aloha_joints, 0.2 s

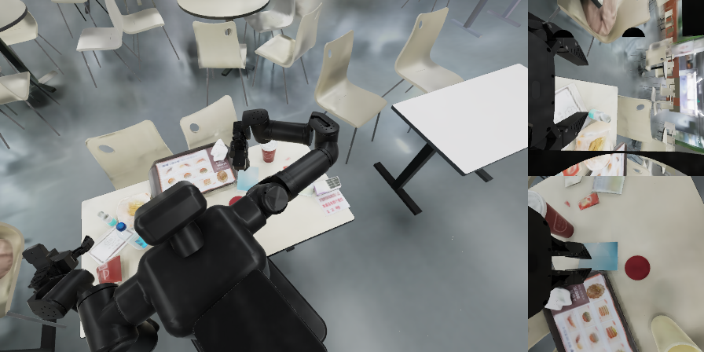R joints 53 -86 -43 -120 13 -18 81, 339 -369 100, 5 -3 -100, 65 76 1, 23. L joints 0 10 23 -132 -28 66 -61, 481 358 109, 79 -17 -59, -23 -97 -2, 108. Camera -237 -17 1055, 41 -35 -84, -65 -76 0
[0.008, 0.169, 0.402, -2.305, -0.483, 1.151, -1.057, 1.00, 0.917, -1.507, -0.748, -2.101, 0.220, -0.314, 1.411, 0.22]

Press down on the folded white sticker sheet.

[0.008, 0.169, 0.402, -2.305, -0.483, 1.151, -1.057, 1.00, 0.926, -1.460, -0.745, -2.094, 0.250, -0.351, 1.412, 0.20]
